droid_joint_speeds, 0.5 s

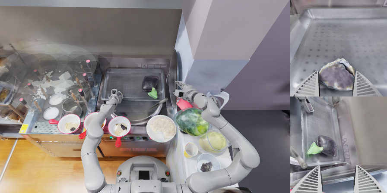R joints 21 -79 -75 -121 21 -35 41, 685 -220 432, 76 33 -57, 63 -14 76, 70. L joints -8 25 111 -41 -112 15 13, 858 248 83, 76 -2 -65, -2 -100 0, 71. Camera -94 25 1429, 57 -2 -82, -1 -100 2

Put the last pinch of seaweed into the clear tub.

[0.00, 0.00, 0.00, 0.00, 0.00, 0.00, 0.00, 0.41, 0.00, 0.00, 0.00, 0.00, 0.00, 0.00, 0.00, 0.46]
